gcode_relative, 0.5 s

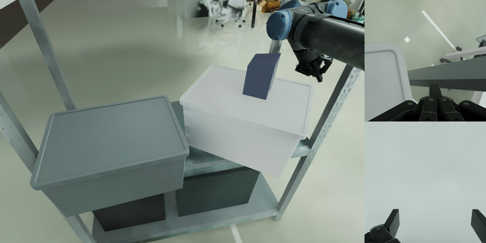R 373 -551 420, 47 -2 -88, -2 -100 1, 87. L 122 1098 324, 60 -15 -79, 52 -68 52, 0. Camera -541 445 761, 14 75 -64, 98 -19 -2

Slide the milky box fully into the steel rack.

T2 G91 G1 X20.2 Y22.7 Z-19.5 A-3.3 B8.3 C8.6 S0.2
